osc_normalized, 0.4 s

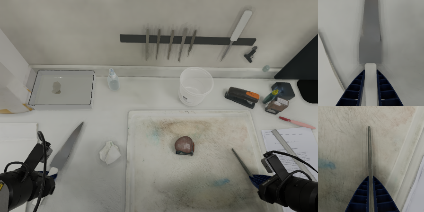R 214 -192 20, 38 18 -91, 42 -91 0, 6. L 246 495 18, 32 -11 -94, -33 -94 0, 23. Camera 143 201 722, 45 -9 -89, -4 -100 8

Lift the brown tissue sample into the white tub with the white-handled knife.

[-0.006, 0.029, 0.181, 0.013, 0.005, 0.053, 1.00, 0.192, -0.313, 0.216, 0.063, -0.050, -0.315, 1.00]
